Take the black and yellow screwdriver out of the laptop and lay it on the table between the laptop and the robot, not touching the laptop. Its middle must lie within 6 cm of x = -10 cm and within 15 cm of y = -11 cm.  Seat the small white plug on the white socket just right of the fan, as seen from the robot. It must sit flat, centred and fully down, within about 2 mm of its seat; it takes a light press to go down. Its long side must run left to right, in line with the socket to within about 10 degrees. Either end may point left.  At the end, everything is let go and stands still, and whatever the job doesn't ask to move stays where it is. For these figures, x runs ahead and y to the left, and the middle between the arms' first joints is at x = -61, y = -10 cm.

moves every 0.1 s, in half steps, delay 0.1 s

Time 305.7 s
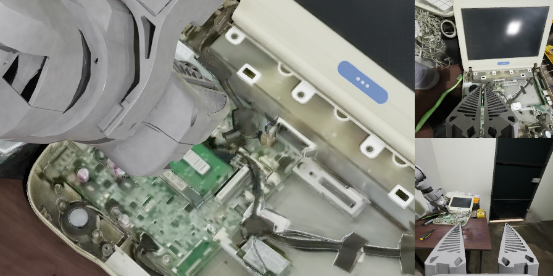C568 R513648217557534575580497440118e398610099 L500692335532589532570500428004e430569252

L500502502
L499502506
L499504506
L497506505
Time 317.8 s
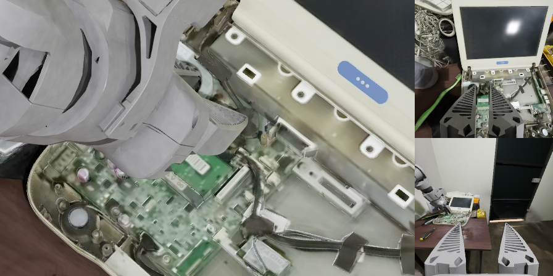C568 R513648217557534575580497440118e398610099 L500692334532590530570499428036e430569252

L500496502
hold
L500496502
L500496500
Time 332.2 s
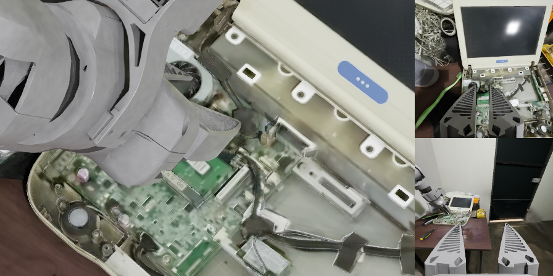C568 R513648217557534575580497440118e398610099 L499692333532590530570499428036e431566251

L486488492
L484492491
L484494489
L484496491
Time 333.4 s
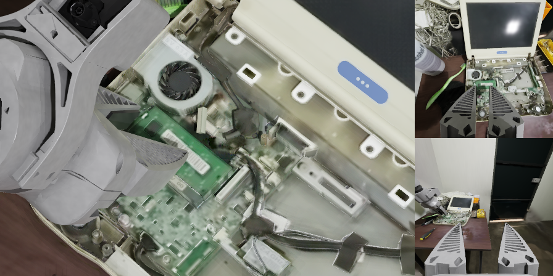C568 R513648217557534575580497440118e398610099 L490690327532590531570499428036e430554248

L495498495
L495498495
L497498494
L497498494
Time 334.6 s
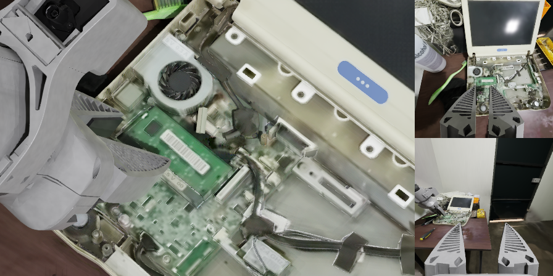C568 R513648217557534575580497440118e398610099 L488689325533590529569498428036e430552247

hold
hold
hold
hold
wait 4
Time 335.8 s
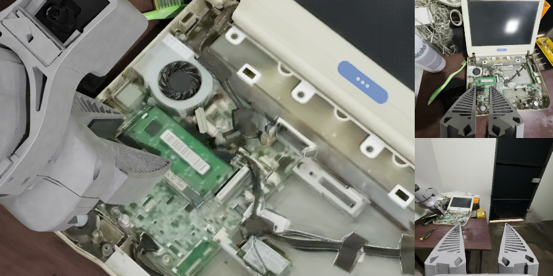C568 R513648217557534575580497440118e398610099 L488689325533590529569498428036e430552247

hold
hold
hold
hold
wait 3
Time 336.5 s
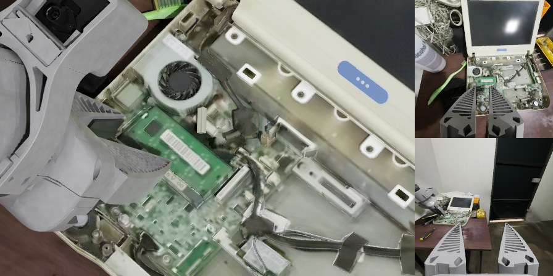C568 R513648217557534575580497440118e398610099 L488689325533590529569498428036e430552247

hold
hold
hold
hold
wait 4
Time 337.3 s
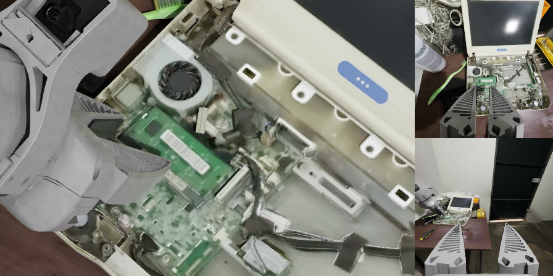C568 R513648217557534575580497440118e398610099 L488689325533590529569498428036e430552247

hold
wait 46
L510502508500500500474
L517504515500500502474
L509510517500500502491
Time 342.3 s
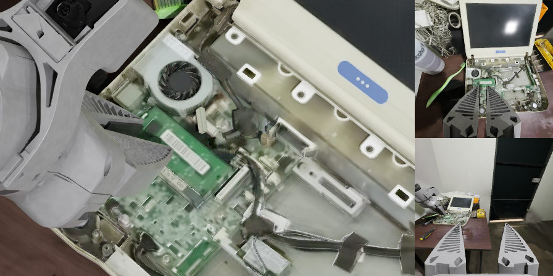C568 R513648217557534575580497440118e398610099 L490689326533590529569498428012e430553248

L507510513
L507510513
L507510513
L505510513
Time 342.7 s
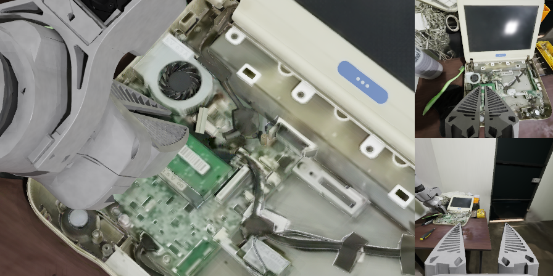C568 R513648217557534575580497440118e398610099 L494689329534590529569498428008e430556250

L502508512e504524499
L502508510e506524497
L508510500500500502500
L507508503
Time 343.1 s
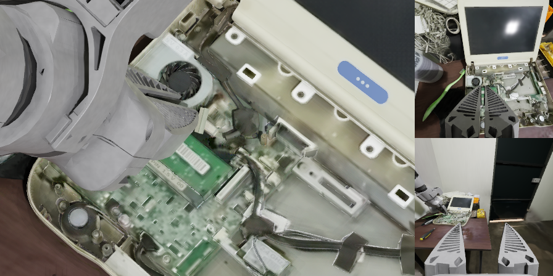C568 R513648217557534575580497440118e398610099 L495690331533590530569499427008e430560250

L503508506
L499508506
L497506507
L497506505
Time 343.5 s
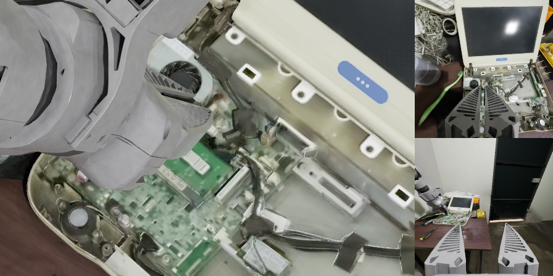C568 R513648217557534575580497440118e398610099 L497691332533589530569499427008e430562251

L497506505
L497508505
L497506507
L497506505
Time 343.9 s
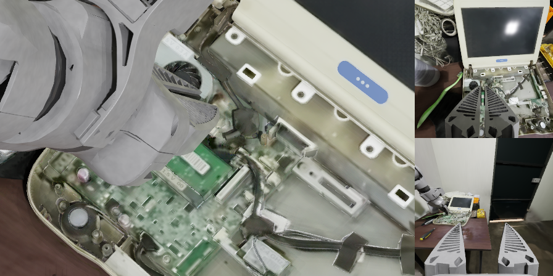C568 R513648217557534575580497440118e398610099 L498691333533589530569499427008e430564252

L495506505
L495508505
L495506505e502516498
L495506505
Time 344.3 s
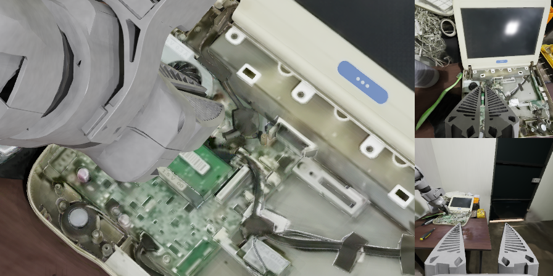C568 R513648217557534575580497440118e398610099 L498691334533589530569499428008e430565252

L503508495
L500508498
L498508500
L498508500
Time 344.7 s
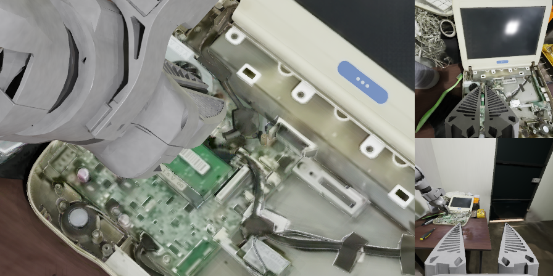C568 R513648217557534575580497440118e398610099 L499692334533589530568500427008e430567252

L496508501
L496506501
L494504501
L494504501
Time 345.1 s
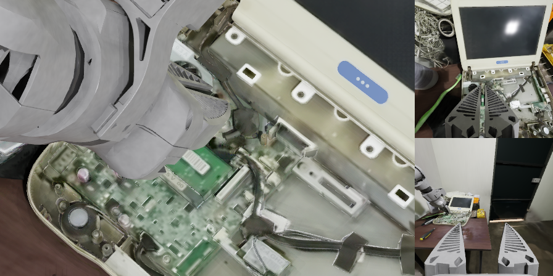C568 R513648217557534575580497440118e398610099 L500692334533590530568499427008e430568252

L494504501
L494504501
L496504501
hold
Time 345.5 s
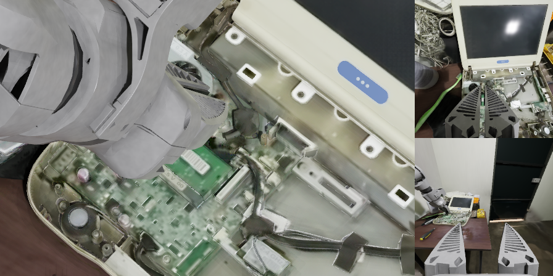C568 R513648217557534575580497440118e398610099 L499692334532590530569499427008e430568252

hold
hold
hold
hold
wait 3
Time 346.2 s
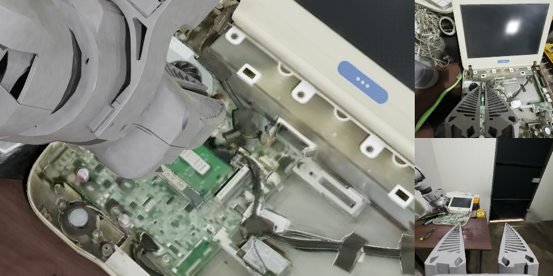C568 R513648217557534575580497440118e398610099 L499693334532590530569499428008e430568252

hold
hold
hold
hold
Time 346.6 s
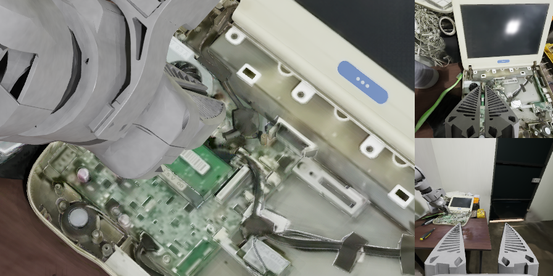C568 R513648217557534575580497440118e398610099 L499693334532590530569499428008e430568252

hold
hold
hold
hold
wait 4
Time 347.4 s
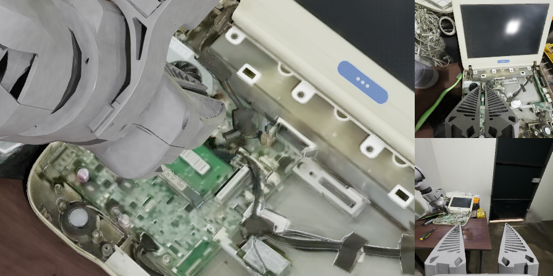C568 R513648217557534575580497440118e398610099 L499693334532590530569499428008e430568252

hold
hold
hold
hold
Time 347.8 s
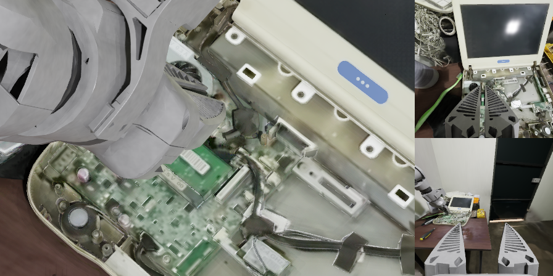C568 R513648217557534575580497440118e398610099 L499693334532590530569499428008e430568252

hold
hold
hold
hold
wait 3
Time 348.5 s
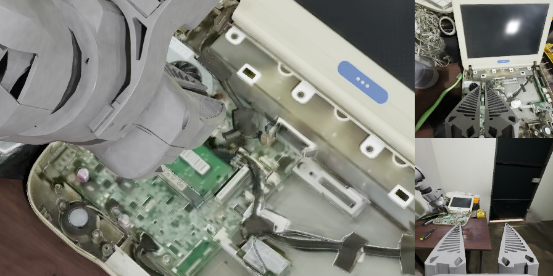C568 R513648217557534575580497440118e398610099 L499693334532590530569499428008e430568252

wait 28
L500500500500500500495
L500502500500500500495
L502502500
hold
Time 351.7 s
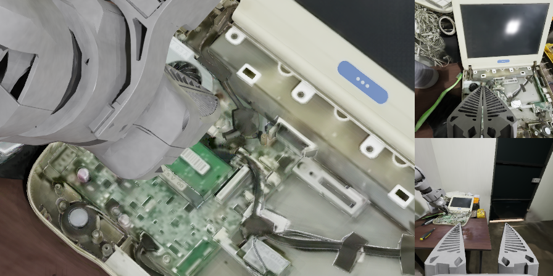C568 R513648217557534575580497440118e398610099 L499693334532590530569499428000e430568252

L500502502
L500504502
L502504500
L502504500
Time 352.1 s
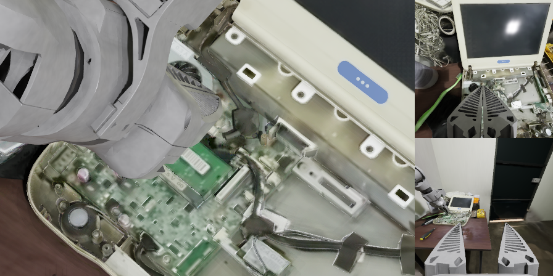C568 R513648217557534575580497440118e398610099 L499693334532590530569499428000e430569253

L502502500
L502502500
L504502501
hold
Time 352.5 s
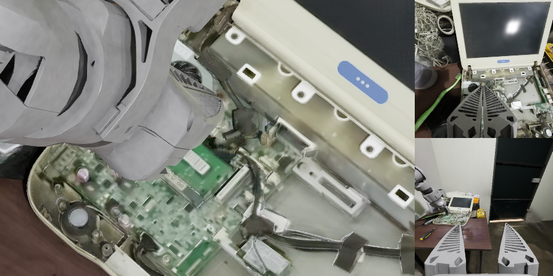C568 R513648217557534575580497440118e398610099 L500694334532590530569499428000e430570253

hold
L502502500
hold
L502502500
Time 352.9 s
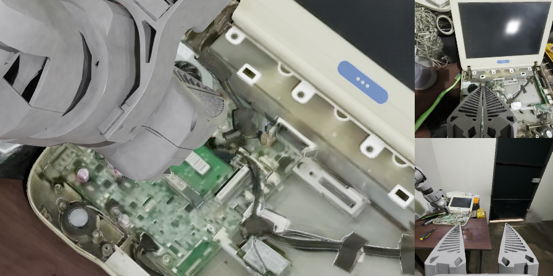C568 R513648217557534575580497440118e398610099 L500694334532590530569499428000e430570253

hold
L502502500
hold
L502504498
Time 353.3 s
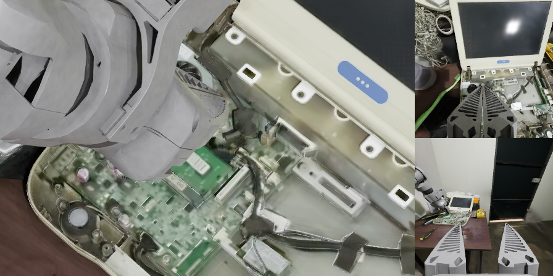C568 R513648217557534575580497440118e398610099 L500694335532590530569499428000e430571253

hold
hold
L502504500
L502504500
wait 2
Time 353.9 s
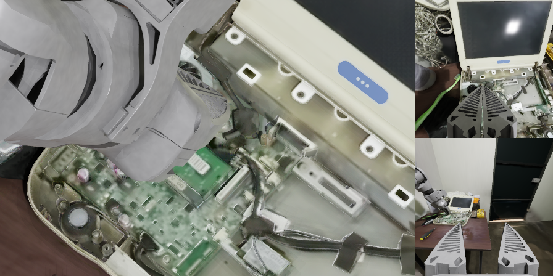C568 R513648217557534575580497440118e398610099 L501694335532590530569500428000e430571253

hold
hold
hold
hold
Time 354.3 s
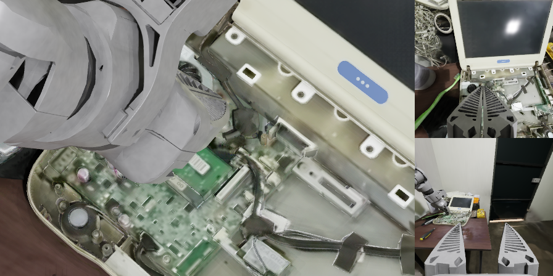C568 R513648217557534575580497440118e398610099 L501695334532590530569500428000e430572253

hold
hold
L500500500
hold
L500502500
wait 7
L500496500
L500494500
L500492500
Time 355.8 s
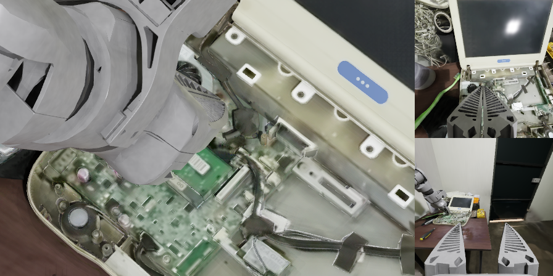C568 R513648217557534575580497440118e398610099 L500695334532590530569499428000e430571253

L502490500
L502488498
L502488498
L504486499
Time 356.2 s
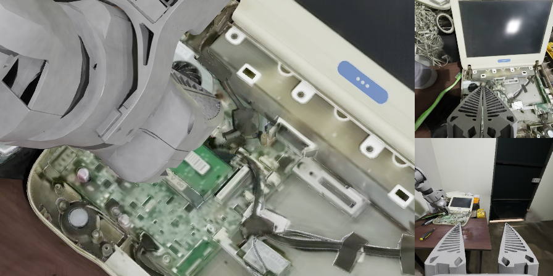C568 R513648217557534575580497440118e398610099 L499694334532590530569500428000e430570253

L506490499
L504494497
L504496497
L504494499
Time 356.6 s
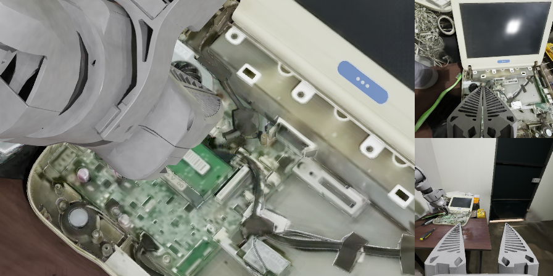C568 R513648217557534575580497440118e398610099 L499693334532590530569500428000e430570253

L506494499
L506494499
L502496498
hold
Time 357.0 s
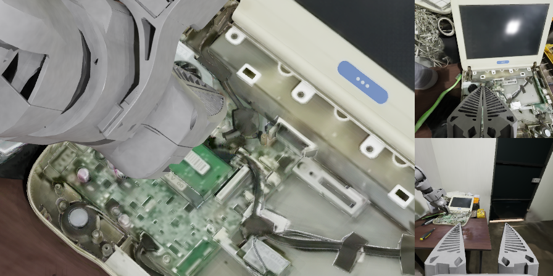C568 R513648217557534575580497440118e398610099 L500693334532590530569500428000e430569253

hold
hold
L500500498500500500536
L498498498500500500536
L498494498500500500521
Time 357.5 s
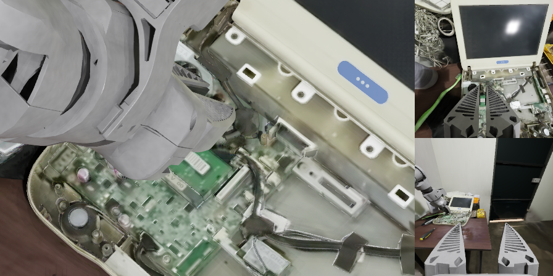C568 R513648217557534575580497440118e398610099 L500693334532590530569500428024e430569252

L500492500
L502494500
hold
hold
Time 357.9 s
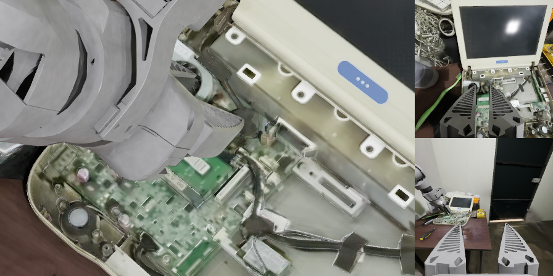C568 R513648217557534575580497440118e398610099 L500692334532590530569500428036e430568252

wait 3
L496502503500500500494
L494506503500500500494
L493506505500500500488
L489508506500500502488
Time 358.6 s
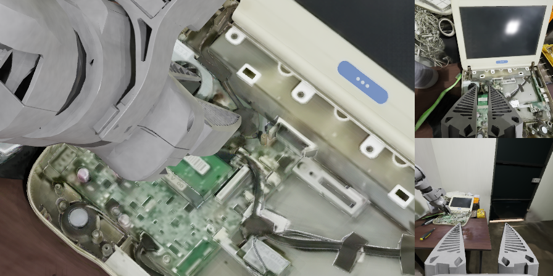C568 R513648217557534575580497440118e398610099 L500692334532590530569499428027e430568252

L487510507500500502488
L485510507502500502491
L487506507502500502493
L493504505500500502495
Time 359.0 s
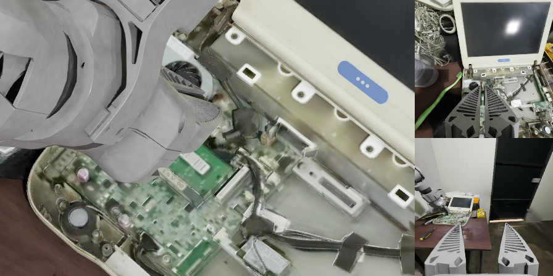C568 R513648217557534575580497440118e398610099 L498693334532590530569499428005e430568252

L497502507
L493510503
L488512502
L488508502
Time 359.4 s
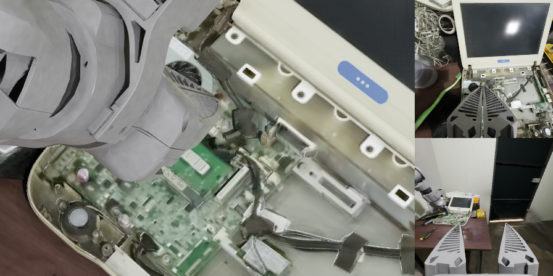C568 R513648217557534575580497440118e398610099 L499694334533590530569499428000e430569253

L491506504
L491508504
L491508504
L493506505
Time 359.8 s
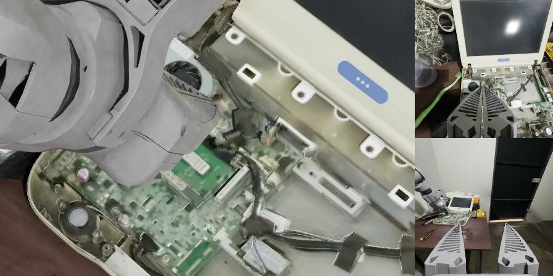C568 R513648217557534575580497440118e398610099 L499694334533590530569499428000e430569253

L493506505
L491508504
L491506504
L493504503
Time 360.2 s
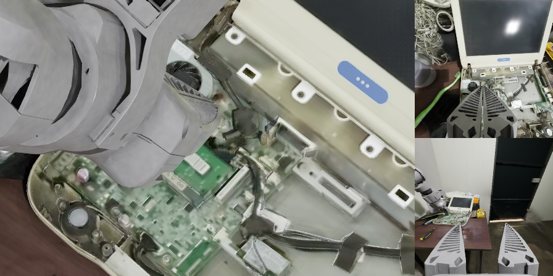C568 R513648217557534575580497440118e398610099 L499695334533590530569499428000e430570253

L493504503
L494504501
L496502501
L498502498
L500502498
